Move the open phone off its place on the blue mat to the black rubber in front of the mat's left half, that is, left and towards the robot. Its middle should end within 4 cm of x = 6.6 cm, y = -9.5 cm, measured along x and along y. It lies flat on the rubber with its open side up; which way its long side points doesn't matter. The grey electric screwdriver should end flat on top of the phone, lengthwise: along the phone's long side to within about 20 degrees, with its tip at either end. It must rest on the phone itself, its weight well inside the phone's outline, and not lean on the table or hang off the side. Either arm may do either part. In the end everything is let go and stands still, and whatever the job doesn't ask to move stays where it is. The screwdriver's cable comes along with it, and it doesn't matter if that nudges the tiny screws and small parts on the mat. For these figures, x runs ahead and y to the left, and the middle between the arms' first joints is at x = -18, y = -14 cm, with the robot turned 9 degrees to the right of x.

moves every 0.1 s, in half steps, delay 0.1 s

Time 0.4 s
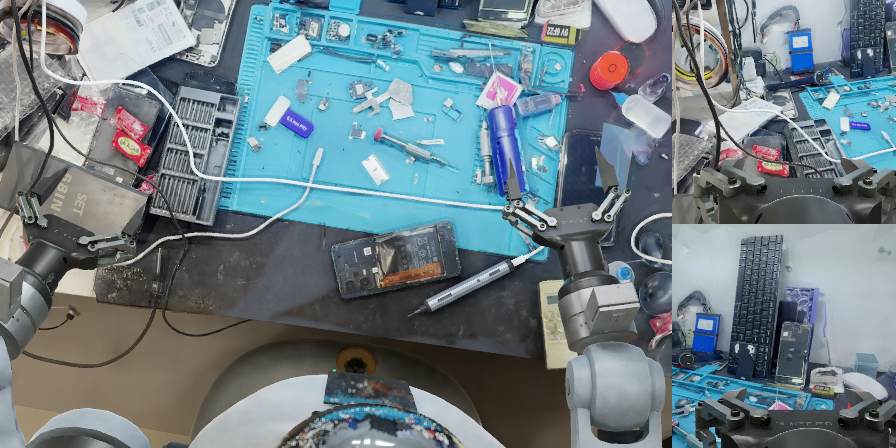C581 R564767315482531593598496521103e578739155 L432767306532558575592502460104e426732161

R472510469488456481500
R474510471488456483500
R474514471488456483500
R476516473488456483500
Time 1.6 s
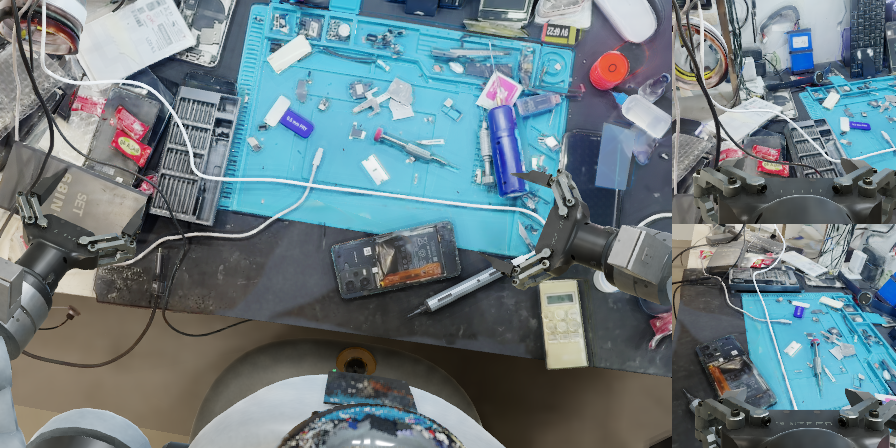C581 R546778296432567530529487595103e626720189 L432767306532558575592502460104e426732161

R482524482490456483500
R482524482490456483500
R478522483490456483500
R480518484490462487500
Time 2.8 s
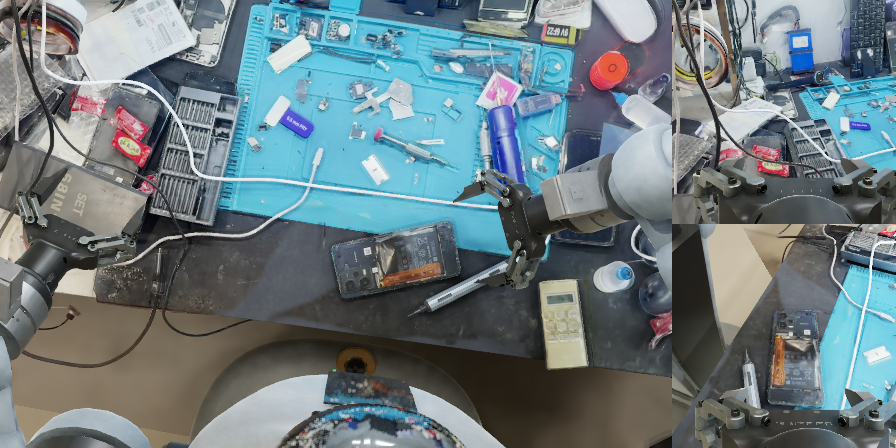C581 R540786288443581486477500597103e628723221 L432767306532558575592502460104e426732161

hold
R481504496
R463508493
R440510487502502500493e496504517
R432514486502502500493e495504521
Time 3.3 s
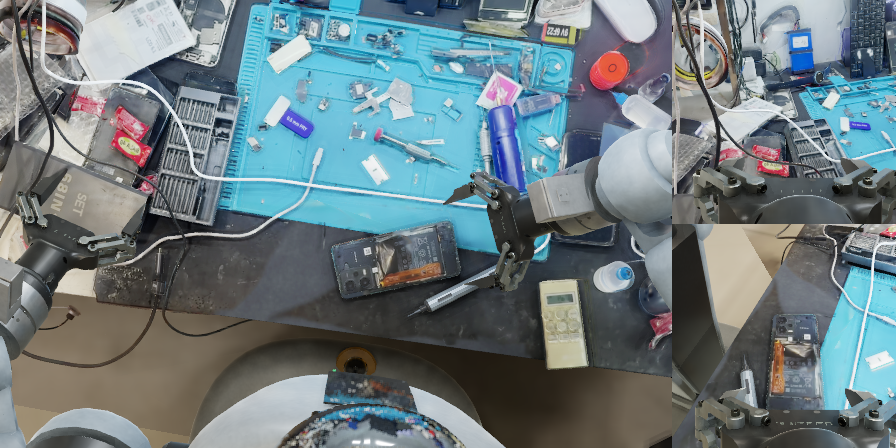C581 R533788288443581488479499598102e627725222 L432767306532558575592502460104e426732161

R452508486502498500494
R455518492502500500493
R447530493502502500494
R450528484
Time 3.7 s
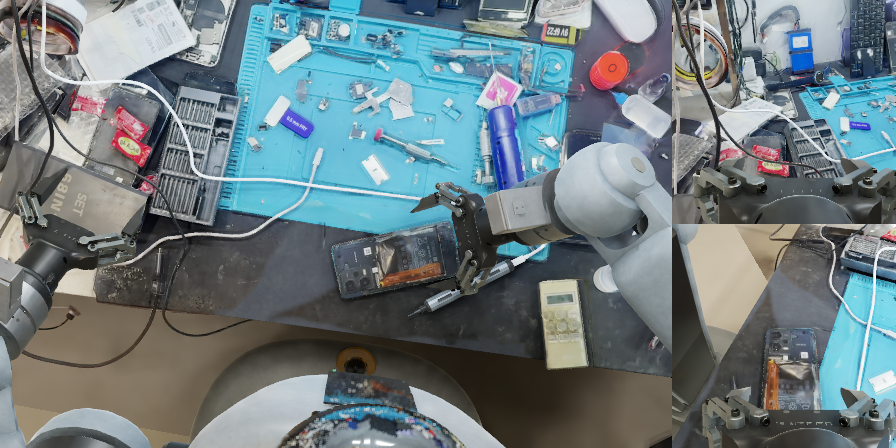C581 R523792286443582490479498598092e625727225 L432767306532558575592502460104e426732161

R472534489e493508505
R488542498e496504502
R496532497
R498522498
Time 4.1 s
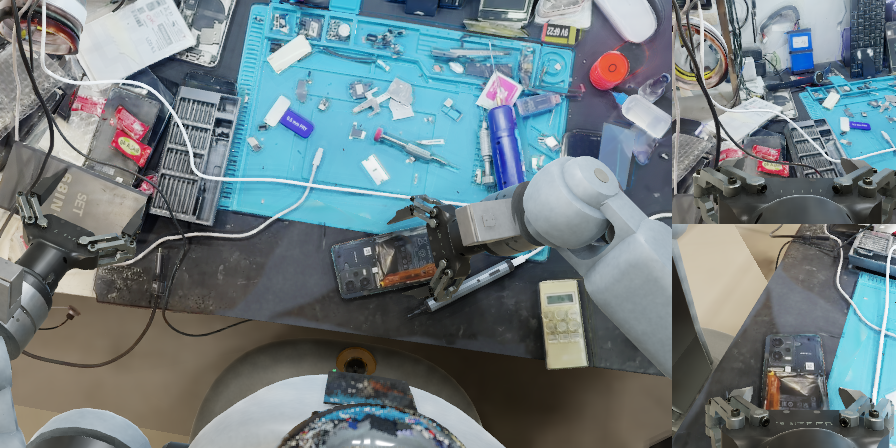C581 R519799285443581489479498598091e622730226 L432767306532558575592502460104e426732161

R498520498
R498514498
R498508498
R498504500502502500467
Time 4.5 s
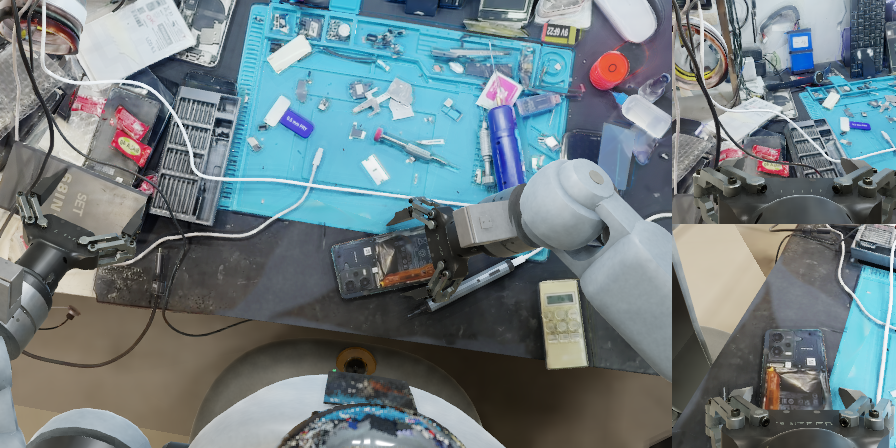C581 R519801285443581489479498598091e622730226 L432767306532558575592502460104e426732161

R498502498500502500467
R500500496500500500476
R500500498500500500484
R500500498500500500484
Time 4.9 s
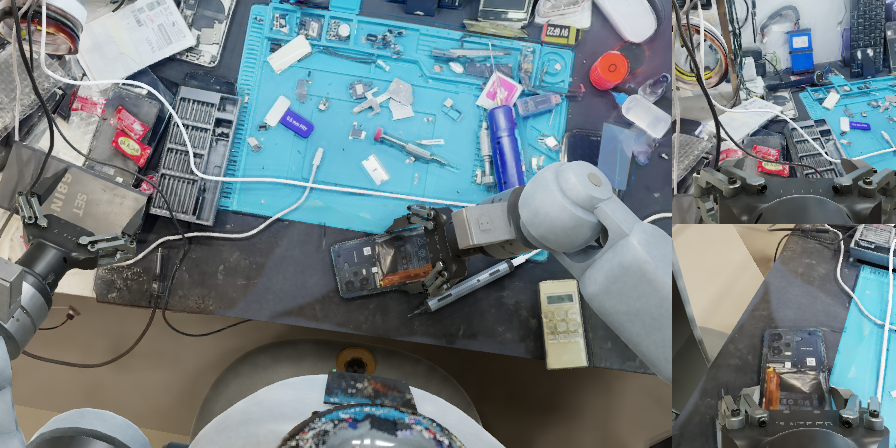C581 R519801285443581490479497598075e622730226 L432767306532558575592502460104e426732161

R500500498500500500484
R500492498
R500484500
R494470501
R488460501
R490472503
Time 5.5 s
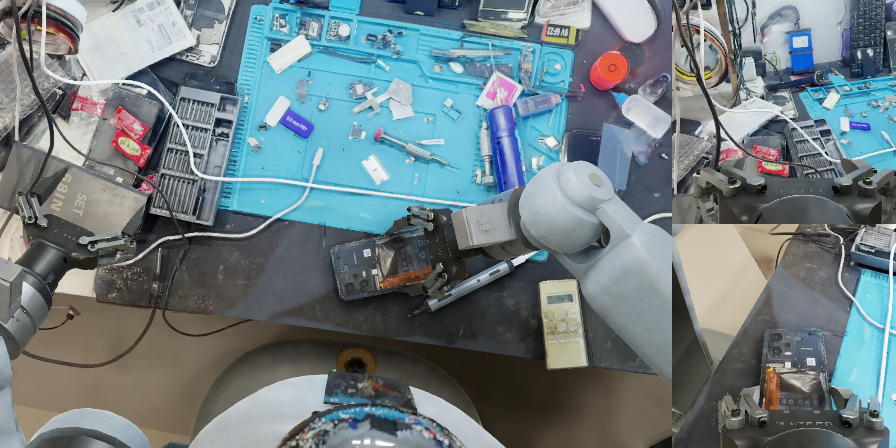C581 R518797284443582490480498598075e622730226 L432767306532558575592502460104e426732161

R494488503
R498496502
R498496502
R499496504
R500496504
hold
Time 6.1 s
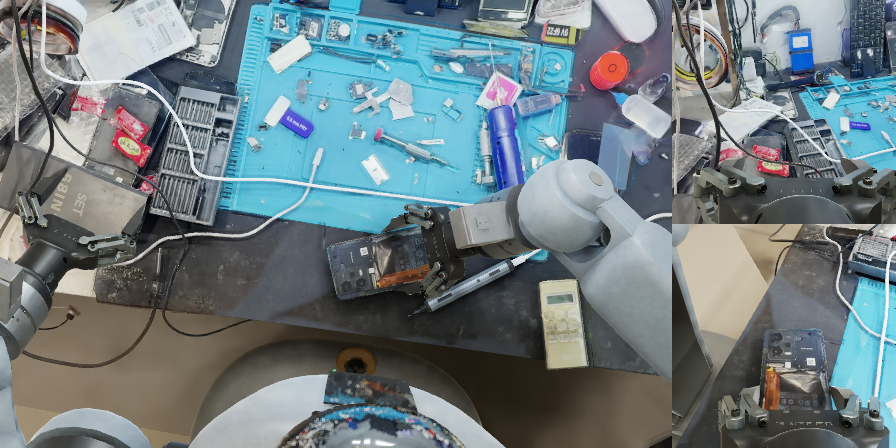C581 R517796284443581490479498598075e622730226 L432767306532558575592502460104e426732161

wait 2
R477498497500504500490
R455498494498510500490
R421496484498514502490
R406498477498518502490
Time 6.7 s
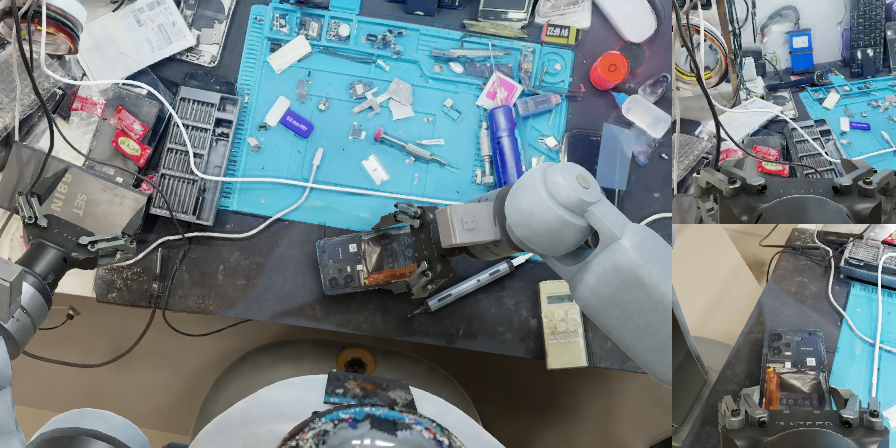C581 R510795285443582494488498599075e618735227 L432767306532558575592502460104e426732161

R400500474496518502490
R406504477496518502490
R434518484498510502490
R453530482496506502490e430556452
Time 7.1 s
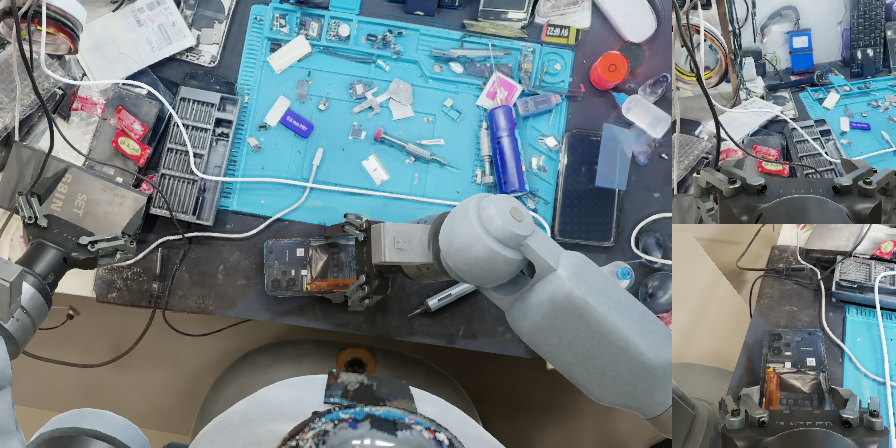C581 R492796281441581499498499600075e606746224 L432767306532558575592502460104e426732161

R481532496e463528474
R489524495
R498516498
R498510498
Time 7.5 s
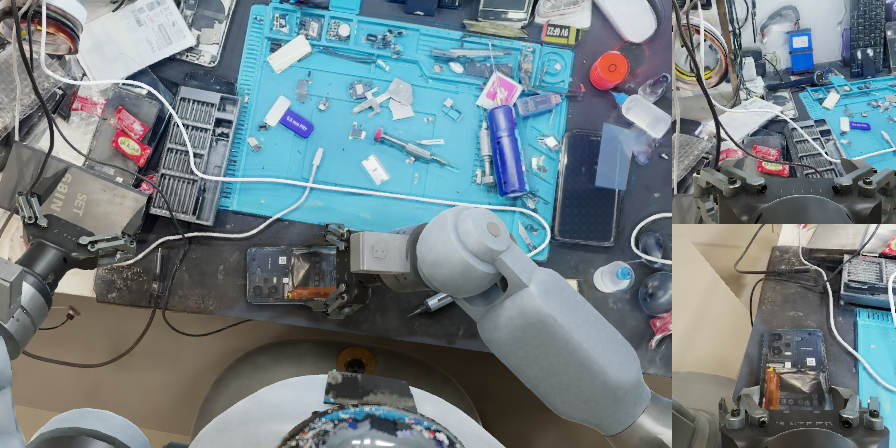C581 R490801280441581500500500600075e598752218 L432767306532558575592502460104e426732161

R498506498500500500517e482512484
R498504500500500500517e480512482
R498502496498500502513
R500504498
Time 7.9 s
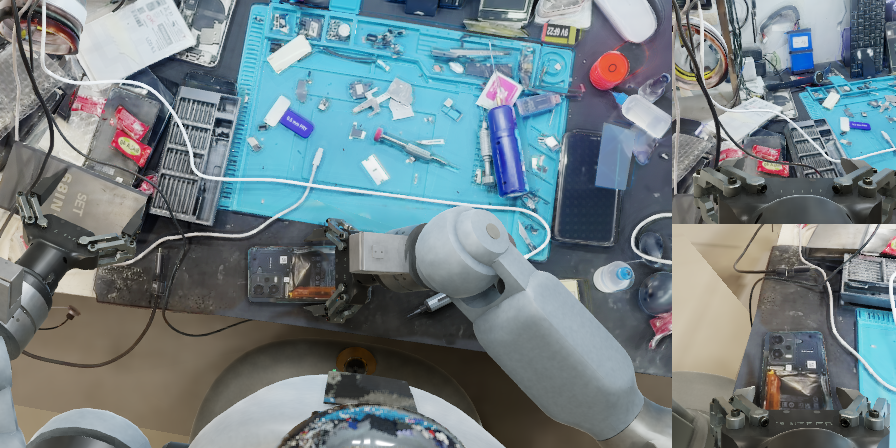C581 R489801281441581500500500600090e596753217 L432767306532558575592502460104e426732161

R500506498
R502504498
hold
hold
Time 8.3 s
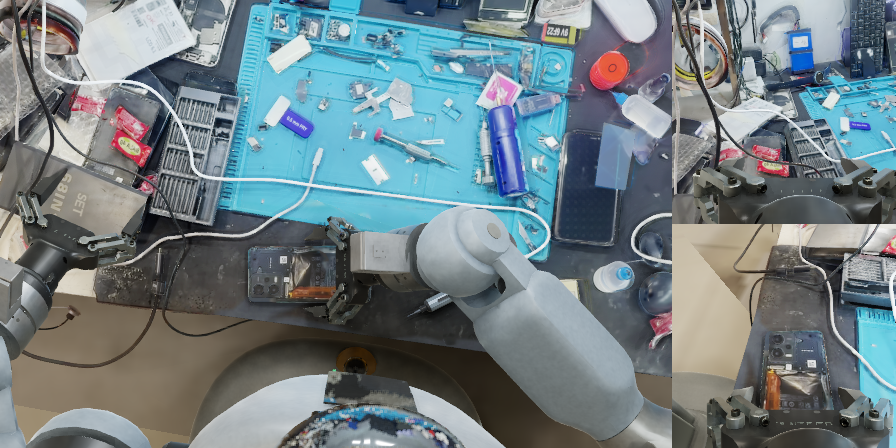C581 R489802280441581500500500600090e596753216 L432767306532558575592502460104e426732161

hold
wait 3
R500490500
R500478500
R504454503
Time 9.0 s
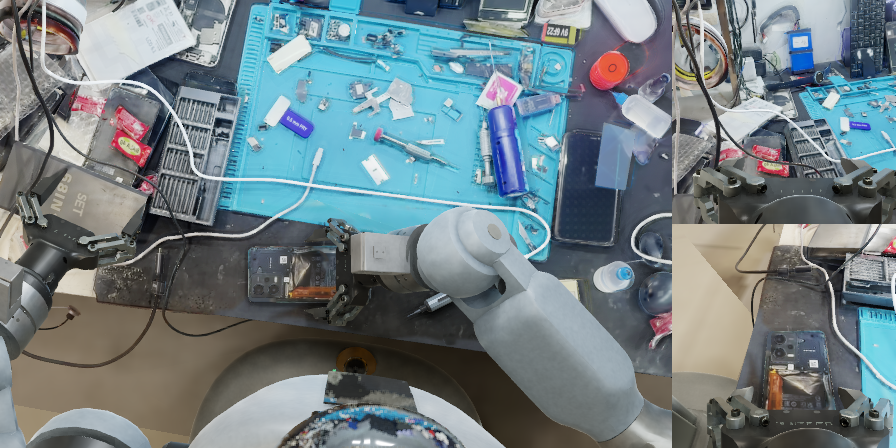C581 R489801280441581499500501600090e596753216 L432767306532558575592502460104e426732161

R511436505
R547442504504490500500
R574454497500480502500
R607480505502478498490
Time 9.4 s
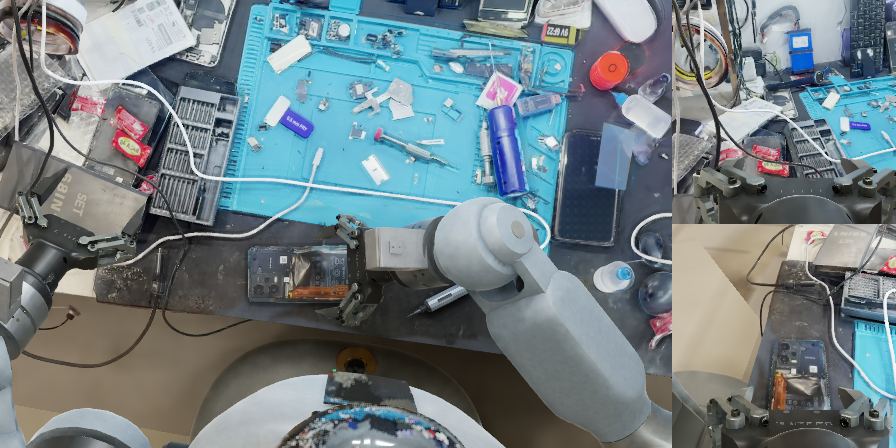C581 R498789278441580494491501600090e600751216 L432767306532558575592502460104e426732161

R612492506502478500490e594432512
R617504502500476498478e598420512
R622508507501476496483
R615506502500476498475
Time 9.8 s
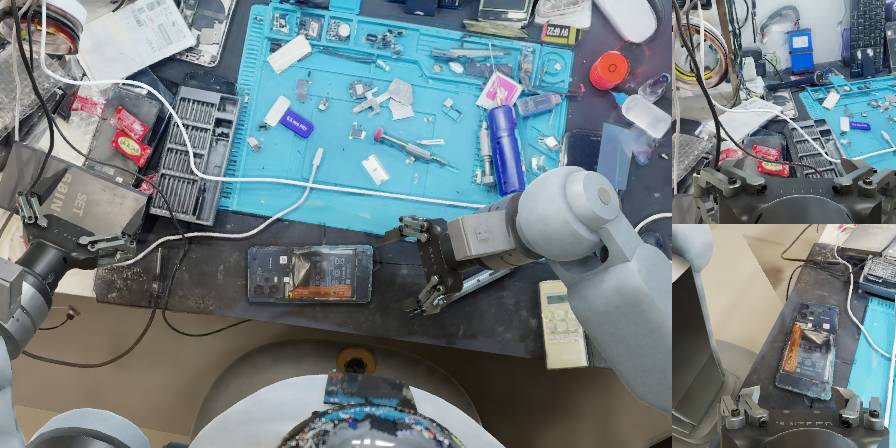C581 R521788278443580484472500596069e616738218 L432767306532558575592502460104e426732161

R617508504500478498483e563428504
R601506504500482498484e560426509
R589508503500484498492
R558504499500488500495
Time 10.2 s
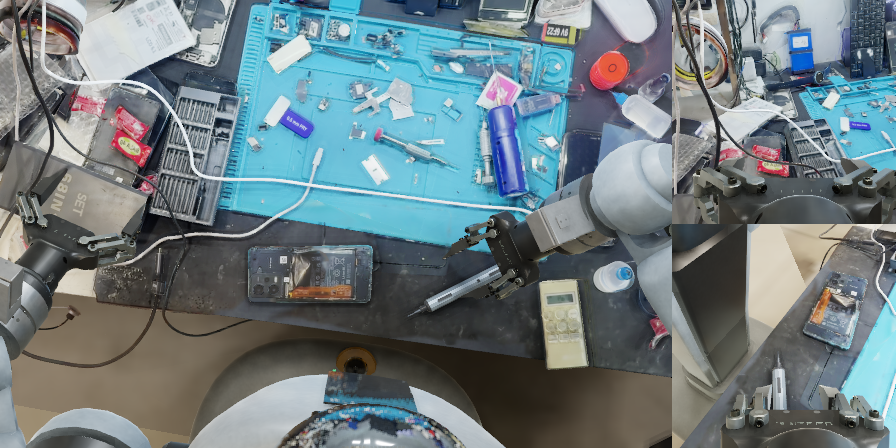C581 R541789278446580475457499590048e626726218 L432767306532558575592502460104e426732161

R541504503500494498500e525460509
R519500504e520468512
R510502503
hold
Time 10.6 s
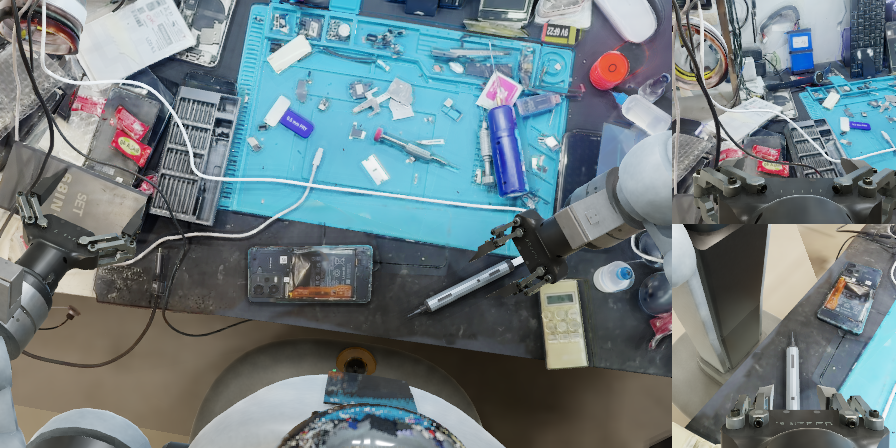C581 R547790278448581473454500589046e629722219 L432767306532558575592502460104e426732161

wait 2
R489518495500502500493
R481538490500502500493
R482546486498502500489e503494508
R489542491498500500493e508484513
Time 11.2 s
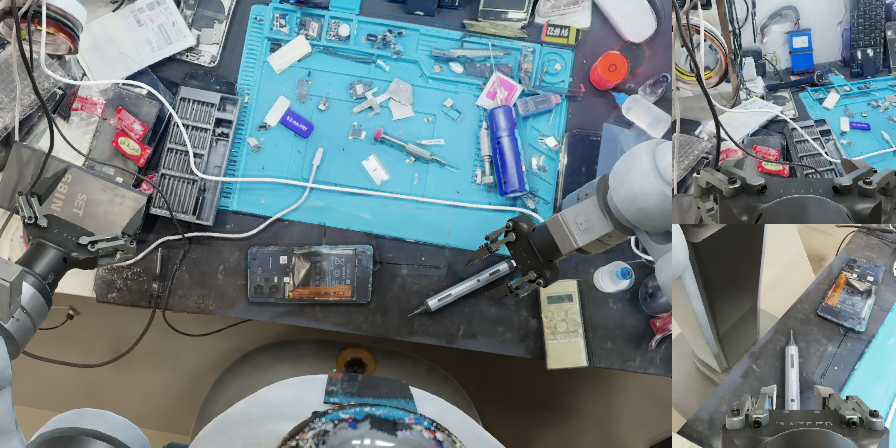C581 R543796276447581474456500590038e629722219 L432767306532558575592502460104e426732161

R502526498500500498495
R502514502
R502510500
R500508500500500500466e507486509
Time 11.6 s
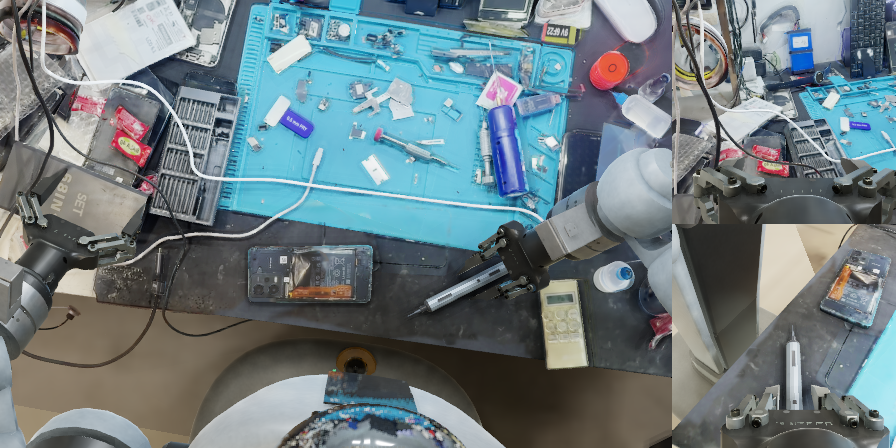C581 R544799276447581474456500590034e629721221 L432767306532558575592502460104e426732161

R500504498500500500466e507484509
R504500501500500500478
R500500502500500500484
R500500502500500500484
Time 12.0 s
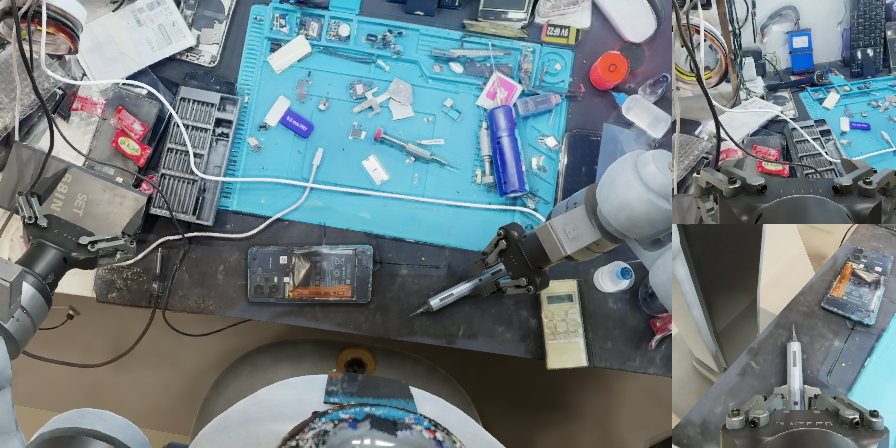C581 R544800276447581474456500590017e630719221 L432767306532558575592502460104e426732161

R500500502500500500484
R500492502
R500484500
R492470501
R486460502e512472515
R490472503e512476513
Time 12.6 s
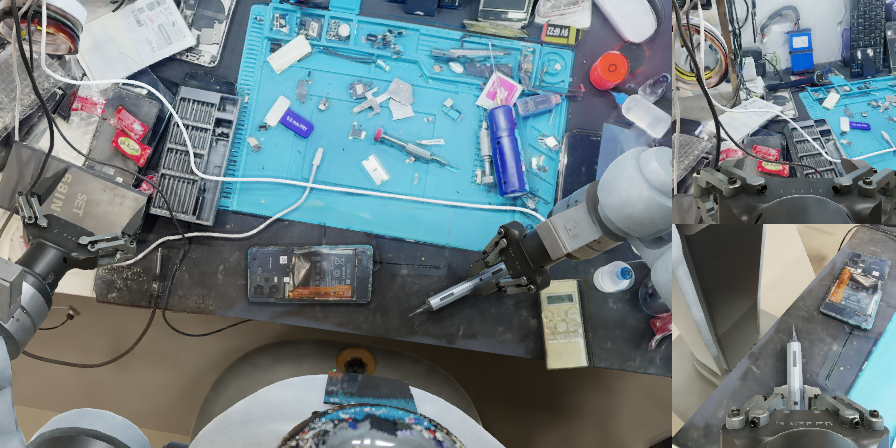C581 R542795276447581474456500590017e631717222 L432767306532558575592502460104e426732161

R500492500
hold
hold
hold
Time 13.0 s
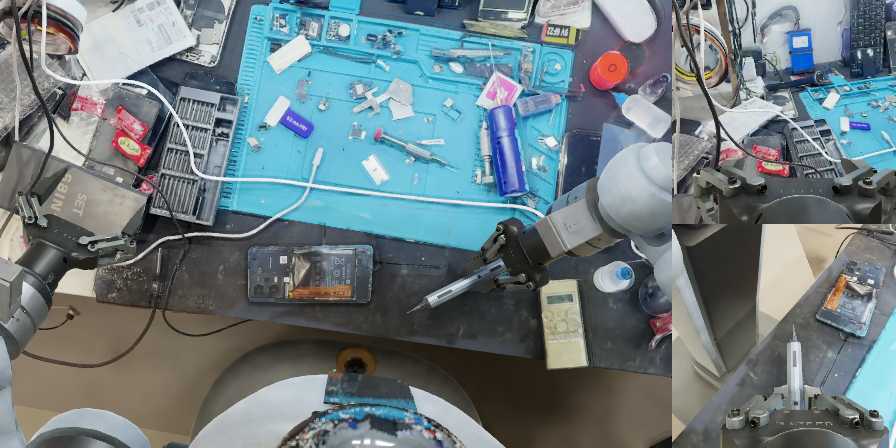C581 R542794276447581474456500590017e632716223 L432767306532558575592502460104e426732161

R476496501500506500490
R456492501500512500490
R426490501500516502490
R408490503500520502490
R395490501500520502490e477534523
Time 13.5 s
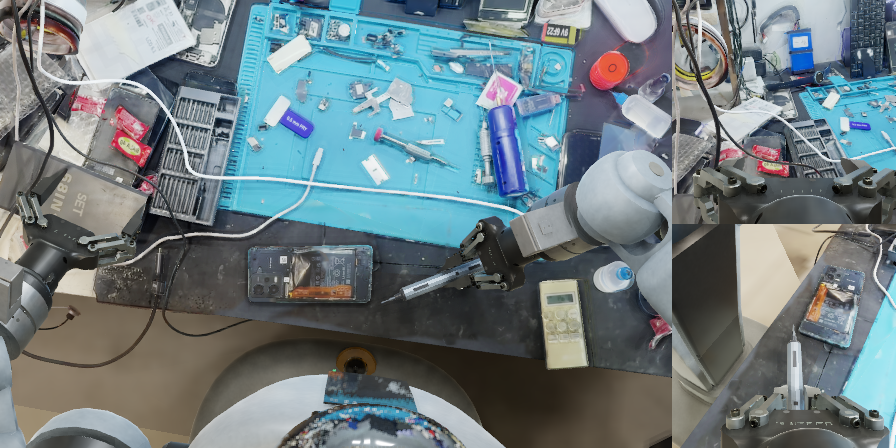C581 R530793278445581481469500595017e629719225 L432767306532558575592502460104e426732161

R391494501500522502490e469542524
R388494504500524502490
R387496502500524502490
R397500499500518502490
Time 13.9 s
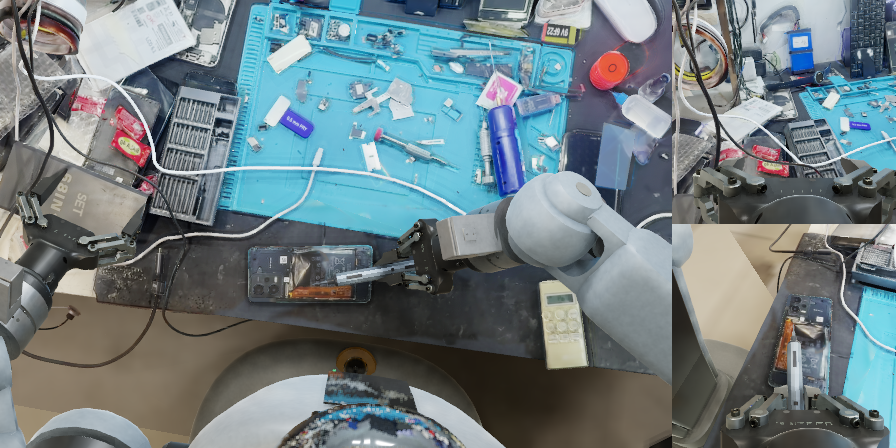C581 R508793280442581493487500599017e622729229 L432767306532558575592502460104e426732161

R407504499500512502490
R432514500
R451522498
R478526503
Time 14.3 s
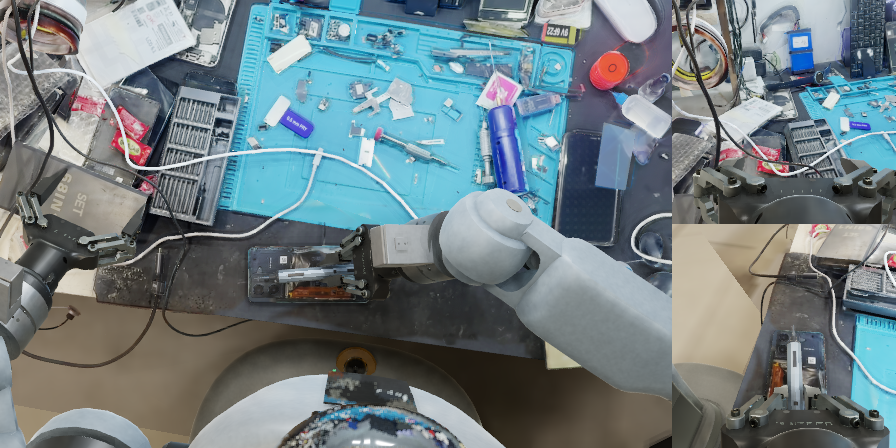C581 R494795280441581496492500600017e614737233 L432767306532558575592502460104e426732161

R488520499
R496514500
R496508499
R496502500
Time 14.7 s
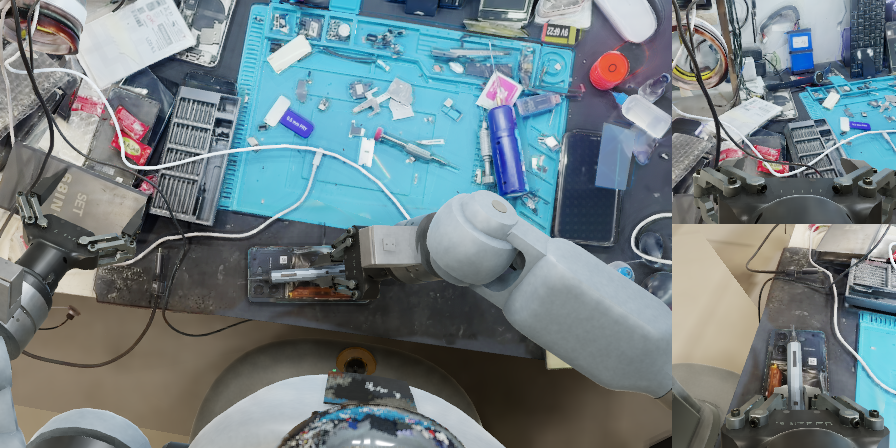C581 R492798280441581496493500600017e611739233 L432767306532558575592502460104e426732161

Re493510493
Re493508493
hold
hold
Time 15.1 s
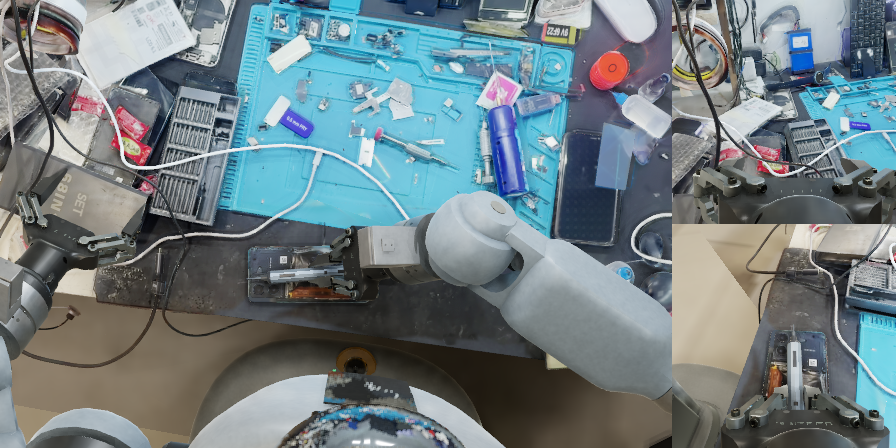C581 R492798280441581496493500600017e611740233 L432767306532558575592502460104e426732161

hold
R500502502500500500514
R500502502500500500514
R500500500500500500512
hold
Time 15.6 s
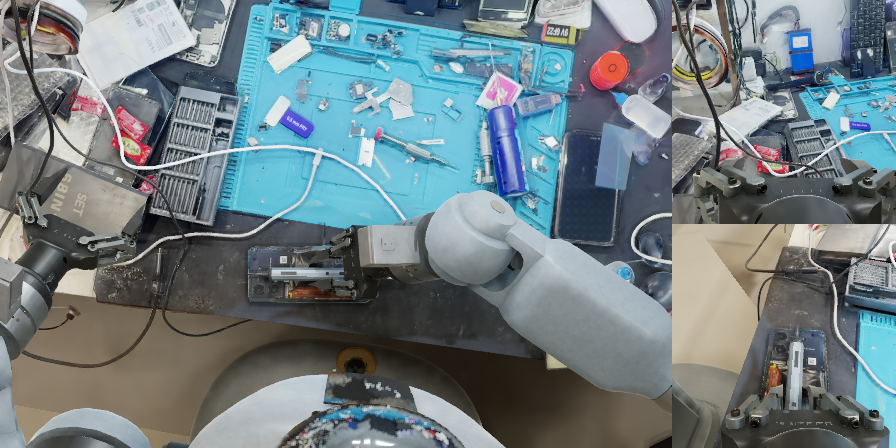C581 R492799280441581496493500600029e611740233 L432767306532558575592502460104e426732161

hold
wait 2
R502488500
R504480500
R514460502500500504506
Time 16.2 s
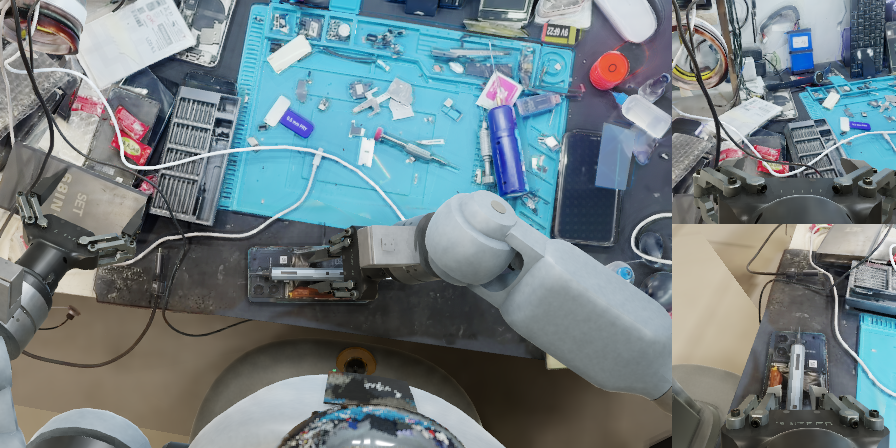C581 R492796280441581495492500600030e612739232 L432767306532558575592502460104e426732161

R523446503501500506506
R549440506501502506510
R569440502501500506508
R565458504500500504508
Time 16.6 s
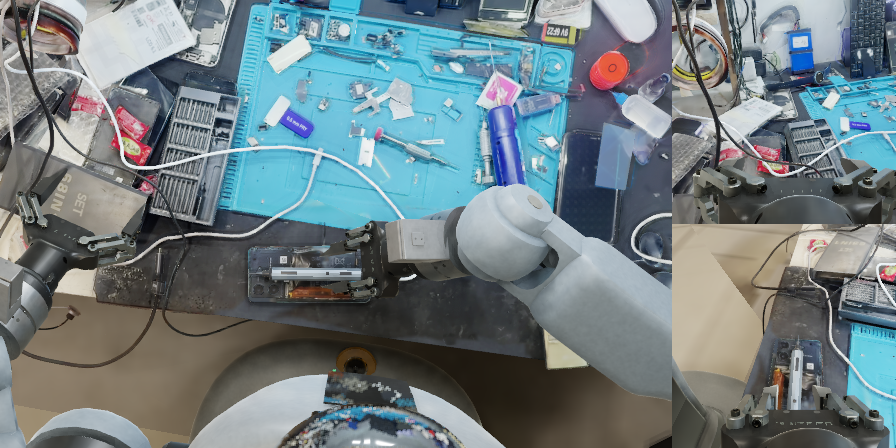C581 R501785280437578495492500600040e618734229 L432767306532558575592502460104e426732161

R546472500500500504505
R524486499
R510498501
hold
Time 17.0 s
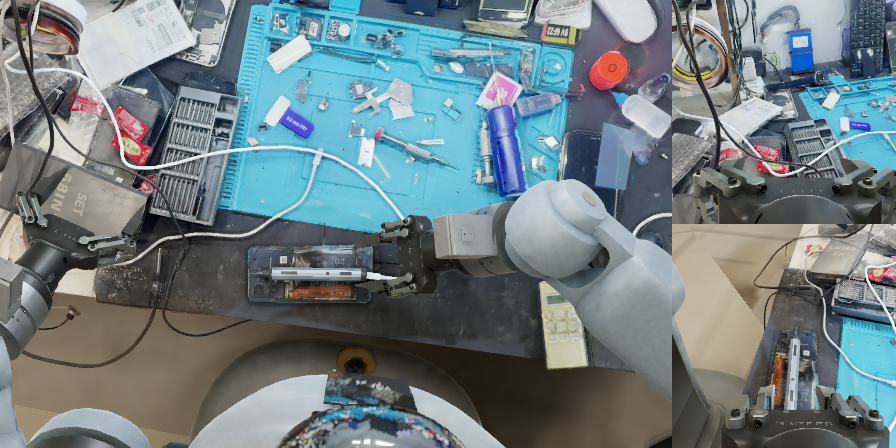C581 R506781281436577496492499600044e623729225 L432767306532558575592502460104e426732161

hold
hold
hold
hold
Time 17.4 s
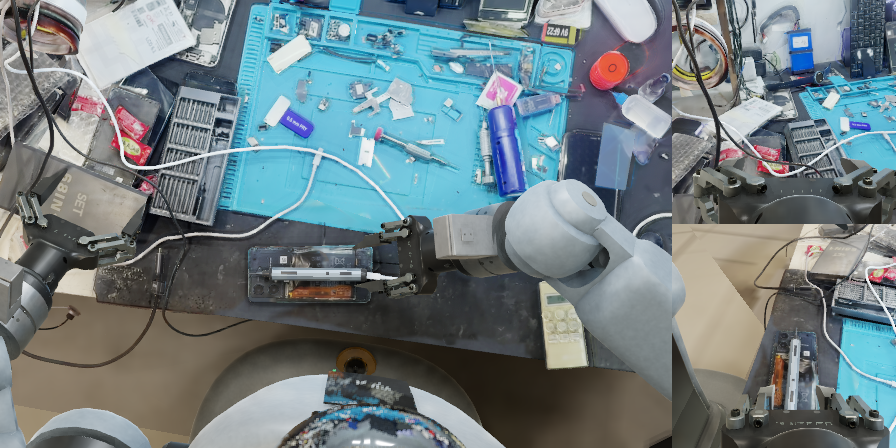C581 R506781281436577496492499600045e623729225 L432767306532558575592502460104e426732161

hold
hold
hold
hold
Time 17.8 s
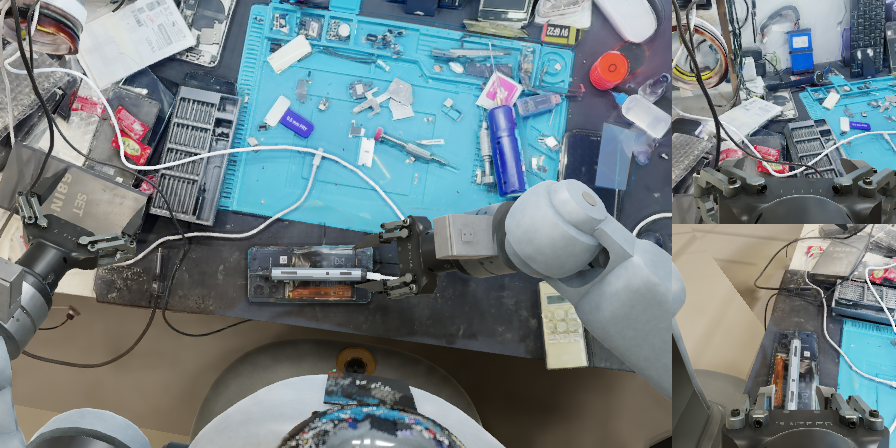C581 R506781281436576495492499600045e623729225 L432767306532558575592502460104e426732161

hold
hold
hold
hold
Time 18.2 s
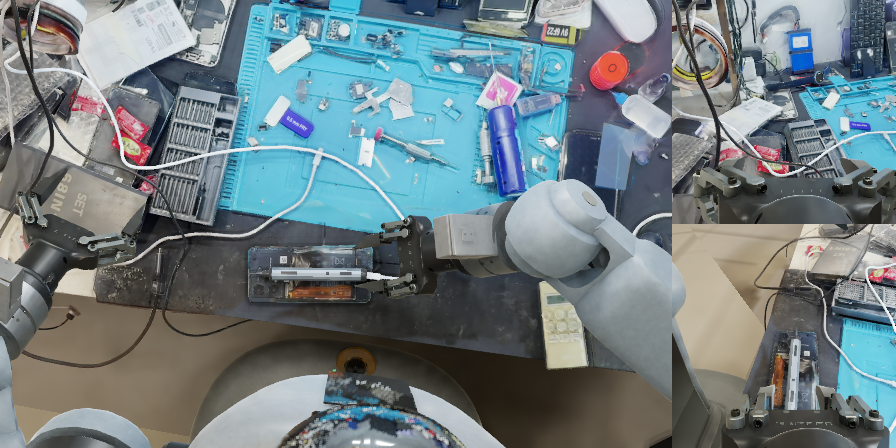C581 R507781281436577495492500600045e623729225 L432767306532558575592502460104e426732161

done
